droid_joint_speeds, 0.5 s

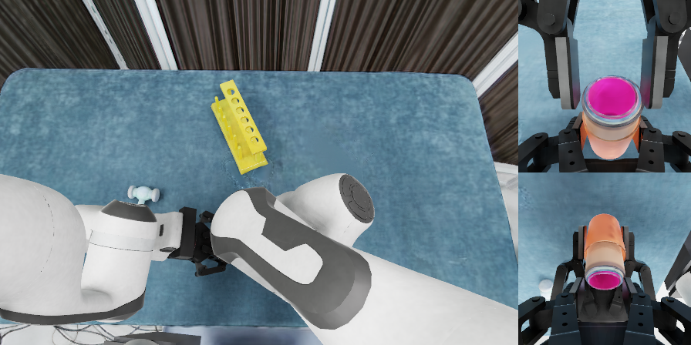R joints 43 -13 1 -160 73 152 19, 274 69 157, -5 57 -82, -100 -9 0, 37. L joints 1 -2 -8 -169 -92 126 119, 274 66 87, 7 -82 -57, -100 -9 1, 41. Camera 137 -12 849, 39 5 -92, 9 -100 -2

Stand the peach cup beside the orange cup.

[-0.07, -0.20, 0.03, -0.01, -0.27, -0.12, 0.29, 1.00, 0.00, 0.00, 0.00, 0.00, 0.00, 0.00, 0.00, 0.99]
